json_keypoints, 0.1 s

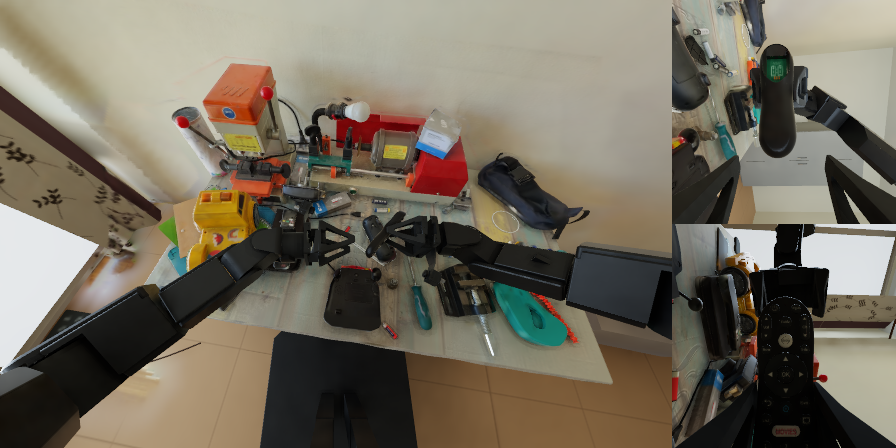R 436 -102 159, 8 100 6, -4 -5 100, 41. L 405 -3 170, 6 -100 -6, -8 -7 99, 66. Base. Camera 216 25 594, 49 -1 -87, 0 -100 1
{"right": {"points": [427.0, -221.2, 152.2, 437.6, -100.2, 128.5, 435.1, -103.4, 189.2]}, "left": {"points": [398.2, 116.5, 178.1, 401.6, -6.0, 213.2, 408.6, -0.1, 127.8]}, "base": [0.0, 0.0, 0.000]}

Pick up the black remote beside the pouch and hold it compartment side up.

{"right": {"points": [426.5, -223.3, 151.4, 437.1, -102.3, 133.9, 434.5, -105.4, 184.4]}, "left": {"points": [399.2, 113.7, 174.8, 402.7, -8.9, 209.3, 410.0, -2.6, 123.8]}}
